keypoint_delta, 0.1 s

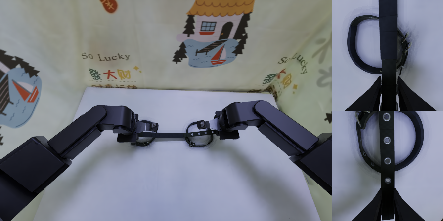R 208 559 223, -1 99 10, -3 -10 99, 16. L -136 564 214, 1 100 10, 0 10 -100, 25. Base. Camera 631, -1 87 50, 100 1 0

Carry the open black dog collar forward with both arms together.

R504503482502498507503500493 L505502481503498506501500494
